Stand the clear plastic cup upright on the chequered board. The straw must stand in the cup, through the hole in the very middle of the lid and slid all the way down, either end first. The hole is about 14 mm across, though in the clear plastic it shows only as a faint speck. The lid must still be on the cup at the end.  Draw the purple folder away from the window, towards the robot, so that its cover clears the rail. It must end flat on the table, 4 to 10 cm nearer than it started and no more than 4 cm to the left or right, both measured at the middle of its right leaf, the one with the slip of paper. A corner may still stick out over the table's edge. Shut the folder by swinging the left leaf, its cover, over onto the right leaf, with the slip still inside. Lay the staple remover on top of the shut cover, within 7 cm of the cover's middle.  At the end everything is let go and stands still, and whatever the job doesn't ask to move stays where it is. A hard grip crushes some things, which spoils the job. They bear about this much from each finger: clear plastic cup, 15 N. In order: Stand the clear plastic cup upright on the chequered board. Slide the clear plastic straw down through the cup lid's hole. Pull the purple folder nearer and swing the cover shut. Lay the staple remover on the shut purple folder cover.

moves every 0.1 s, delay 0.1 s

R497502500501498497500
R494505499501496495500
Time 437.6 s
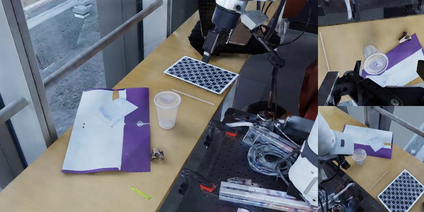C539 R538631470476597489449478417087e636528399

R486512499503489487500
R479517500505483480500
R470524501507477471500
R463529503508473465500
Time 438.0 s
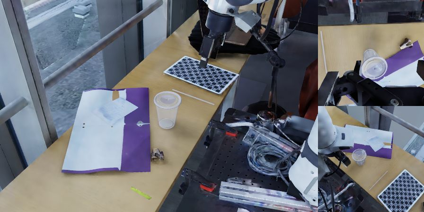C539 R535635467487599490457486411087e629527401

R459532505509472462500
R456534507509471461500
R455534509509471460500
R455533510510471460500
